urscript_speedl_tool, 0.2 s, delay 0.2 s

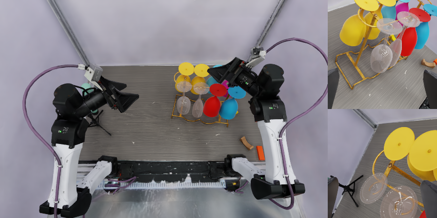R 195 526 461, -56 8 82, 68 62 40, 87. L -143 508 364, 77 4 64, 62 -31 -72, 87. Camera 973, -3 87 49, 100 3 0

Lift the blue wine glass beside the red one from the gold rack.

speedl(in_tool([0.029, 0.086, -0.093, -0.10, -0.33, -0.38]), a=5) # right
rq_move(0) # right
speedl(in_tool([0.000, 0.000, 0.000, 0.00, 0.00, 0.00]), a=5) # left
rq_move(0) # left
